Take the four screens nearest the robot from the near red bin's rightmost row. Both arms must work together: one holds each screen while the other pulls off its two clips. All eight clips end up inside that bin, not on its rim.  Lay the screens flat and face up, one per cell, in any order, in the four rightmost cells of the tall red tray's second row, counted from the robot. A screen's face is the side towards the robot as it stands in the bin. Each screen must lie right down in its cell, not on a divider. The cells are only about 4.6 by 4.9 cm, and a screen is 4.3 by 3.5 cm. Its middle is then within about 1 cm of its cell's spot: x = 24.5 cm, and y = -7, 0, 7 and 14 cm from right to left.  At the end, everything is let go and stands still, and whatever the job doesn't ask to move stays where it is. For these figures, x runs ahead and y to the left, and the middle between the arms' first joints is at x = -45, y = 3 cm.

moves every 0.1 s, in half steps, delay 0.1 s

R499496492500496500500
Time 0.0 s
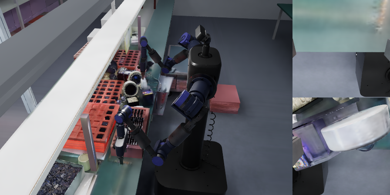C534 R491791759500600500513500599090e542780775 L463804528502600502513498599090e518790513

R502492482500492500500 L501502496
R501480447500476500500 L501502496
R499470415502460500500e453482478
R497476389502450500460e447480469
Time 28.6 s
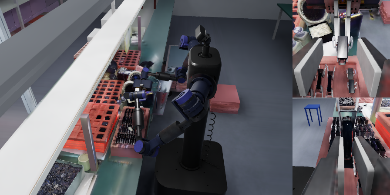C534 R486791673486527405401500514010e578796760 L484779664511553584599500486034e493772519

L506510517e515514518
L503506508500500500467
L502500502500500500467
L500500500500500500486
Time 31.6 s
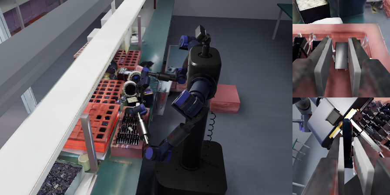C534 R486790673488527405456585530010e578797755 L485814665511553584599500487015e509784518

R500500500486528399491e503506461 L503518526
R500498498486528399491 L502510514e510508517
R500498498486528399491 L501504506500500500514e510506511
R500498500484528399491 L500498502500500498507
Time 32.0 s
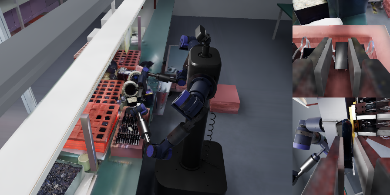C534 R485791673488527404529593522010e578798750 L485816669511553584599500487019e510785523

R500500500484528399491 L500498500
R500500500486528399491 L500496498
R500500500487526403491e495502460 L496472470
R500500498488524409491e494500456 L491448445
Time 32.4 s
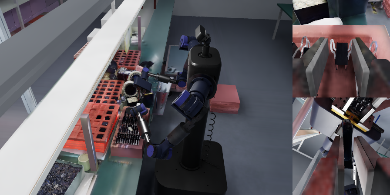C534 R485791673487526404590543500010e578798745 L486815668512553584599500486023e510785522

R500498498491518437491 L488416439500500502510
R498498498495510462491 L490388441500500502510
R500500500497504480491 L495376474
L497370510e463480541
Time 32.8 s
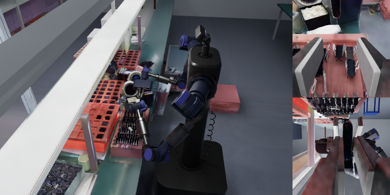C534 R486791673488526404599500487010e577798739 L483793656512554584599499487033e505781515

L498398518e474486548
L500428516
L499462508
L500492502
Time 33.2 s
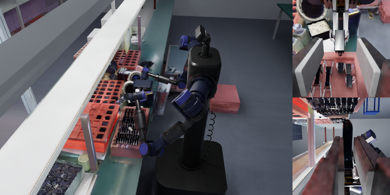C534 R486791673488526404599500487010e577798739 L484777659512553584599500486033e500778521

hold
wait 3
L501502506
L504506512
L507514525
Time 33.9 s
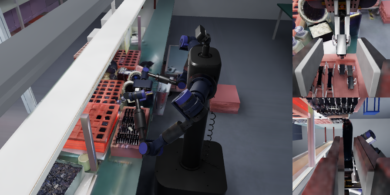C534 R486791673488526404599500487010e577798739 L484776660512553584599501486033e499778522

L507522539500498502500
L506518529
L506510515
L503506508500500500468
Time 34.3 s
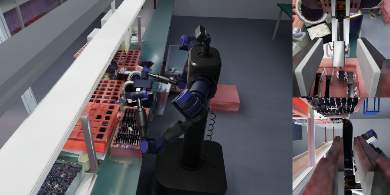C534 R486791673488526404599500487010e577798739 L485780666510553584599502487033e500779526

L500502502500500500468
L500500500500500500486
L500500500500500500486
L500500500500500500486
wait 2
L500498500
L500496500
L498484500
L498472500500498502490e502500514
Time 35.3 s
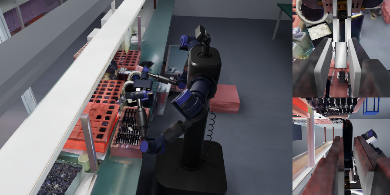C534 R486791673488526404599500488010e577798739 L485780666510553584599501487015e501779527

L498468500e502502516
L498466502502498502490
L498474502
R498504500 L498478502
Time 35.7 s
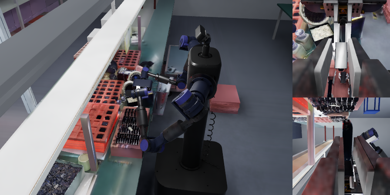C534 R485790673488526404599500487010e577798738 L485773667508553585599503488015e500778529

L498490500
L500492500
L499504478
L496516456
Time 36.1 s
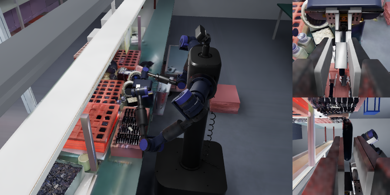C534 R485790673488526404599500487010e577798738 L485772666508552585599503488015e500778528

L495554444
L494586438498500498490e554536434
R500500500501498508491 L499610466497502496490e561538459
R500500500502498514491 L504622497499502494490
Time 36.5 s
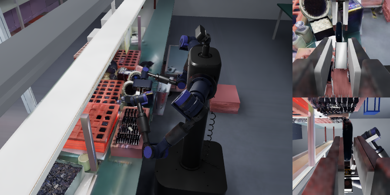C534 R485790673488526404599503488010e577798739 L483787655509553585599503487015e508784518

R500500500505490540491 L505614509
R500500500509482565491 L504604514
R500500500511478579491 L504580516
R500500500512474591491 L504560516500500498490
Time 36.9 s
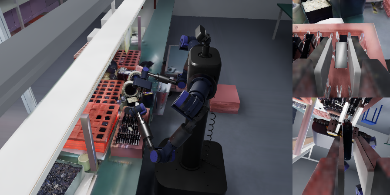C534 R485790673487526404592540498010e577798741 L483808657510553584599501488015e515788516

R500500500513474595491 L504540512
R500502502513474595491 L501524508
R500502502511476585491e501500506 L499510504
R500500500510480577491e502500502
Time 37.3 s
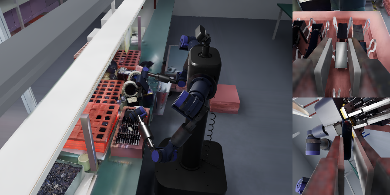C534 R485790673488526404538590520010e577798746 L484816659510553584599501487015e518789518

R500498500507486552491 L500500500500502500514
R500500500503492526491 L500500500500502500507
R500500500502498512491 L499466494500500500534e502502502
L498434488500500500532e494498501
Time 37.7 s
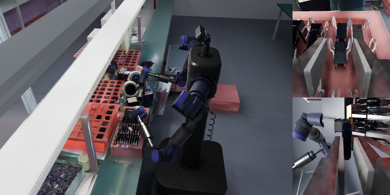C534 R485790673488526404504596526010e577798747 L484815659511553584599500487033e517788518

L499380504500500500515
L501338520
L499386522
L498448518
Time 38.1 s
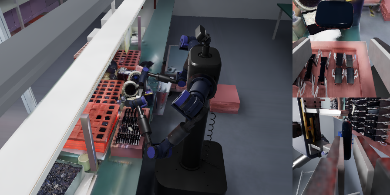C534 R485790673487526404504596526010e578798747 L485790661511553584599499487057e511786522

L501482508e498500518
L500494502e505504509
hold
hold
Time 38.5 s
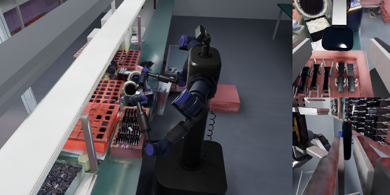C534 R485790673487526404504596526010e578798747 L484785662511553584599500487057e509784526

hold
L501504506
L501506510
L501514522500504500500
L501522534
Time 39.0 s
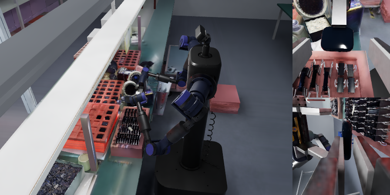C534 R485790673487526404504596526010e578798747 L484787664512553584599500486057e509784527

L502518532502504500500
L501514526
L500506514
L503502504
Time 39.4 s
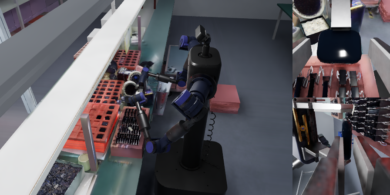C534 R485790673487526404504596526010e578798747 L485791670514553584599500484057e509784531

L502500502500500502480
L500500502500500502480
L500500500500500500493
L500500500500500500493
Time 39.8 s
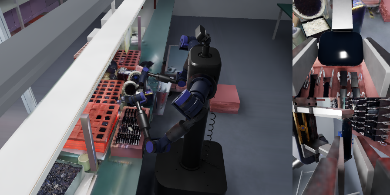C534 R485790673487526404504596526010e578798747 L484791670513553584599501484044e509784532

L500500500500500500493
hold
hold
R500500500500500500514
R500500500500500500513
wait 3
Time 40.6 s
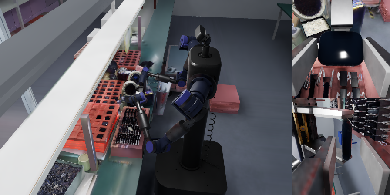C534 R485790673487526404504596526023e578798747 L484791670513553584599501484044e509784532

hold
R501498508
R502496516
R505492534
R507486550
R505492534 L483502490498490498490
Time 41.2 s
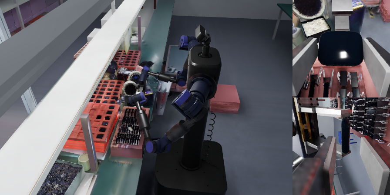C534 R486789678487526404504596526023e578798749 L484791670513553584599501484044e509784531

R502498512 L465504482496482499490
L433508465496464497504
L405510450493448495500
R499504496504494503500 L394514444491444495490
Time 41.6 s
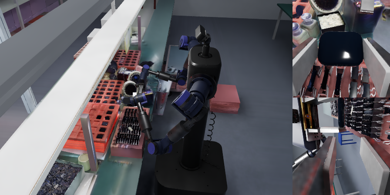C534 R486788682487526404504596526023e577797752 L474791665497555584600497505044e512786531

R499506494509488507500 L387514441491440493490
R492514485525470519500 L387512439491438493504e537516533
R489522477539454531500 L387512439491440495500e528508545
R484524474547444538500 L387512441491440495490
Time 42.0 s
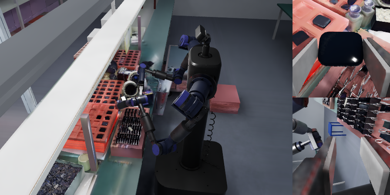C534 R486791679500539408488592538023e566795754 L448794652463561570586494550044e519789534

R482528472554440541500 L387510439491440493490
R480526470554438543500 L387508441491440493504
R478526471554436543500 L387508441489438495500
R478524471554438541492 L391508442489440495490e443458544
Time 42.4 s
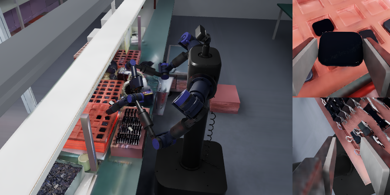C534 R483798673519575436440561553023e537783754 L423798638440569542553495585044e517787545

R480524470554438541492 L394508444491444495490e428448538
R480524470552438541500 L417512457494458497504
R478524471552440541500 L443518469496470497500
R483524476541454533500e469470432 L472526486498486498490
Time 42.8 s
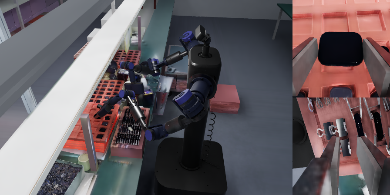C534 R479804666512597481407517531016e517770742 L403801627433573513518498598044e507778553

R487524482529468522500e493490445 L492528497e486496484
R494530489515484510500 L498520498500498500504e483496478
R499532496504494503500 L498510498
R500522500 L500504500498500500490
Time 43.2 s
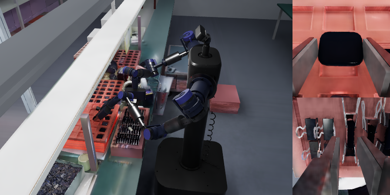C534 R477810663499600500401499512016e514767732 L402806627433573510514499599044e505777552

R500512500e515516492
R500506500e513514490 L500500500500500500504e490496489
Le490496489
L498498498500500500490
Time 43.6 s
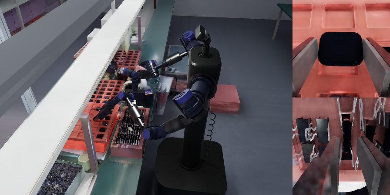C534 R476813663499600501401499512016e516769732 L402807627433574510514499599044e504776552

hold
L500500500500500500504
hold
L500500500500500500490
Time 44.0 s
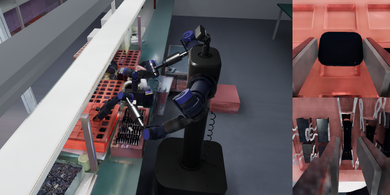C534 R476813663499600501401499512016e516769732 L402807627433574510514499599044e504776551

R498500500 L502502500
R498506502 L504506497500500500504
R498512502 L504512497
R500516500e515516494 L502516500500500500490e492500485
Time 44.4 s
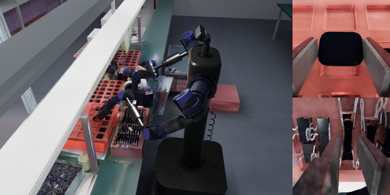C534 R477813663499600501401499512016e516769732 L402807627433573510514499599044e503776551

R500518500e519518491 L500518500e490498483
R502518500 L500518498500500500504
R500516500 L500518500
R500512500 L500512500500500500490
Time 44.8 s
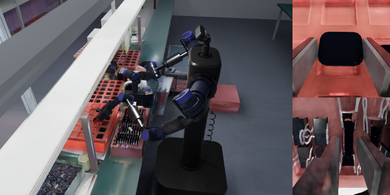C534 R477817664499600501401499512016e519772731 L402810627433573510514499599044e503776549

R500506500 L500506500
L500502500500500500504
hold
R500502500500500500484 L502500500500500500514
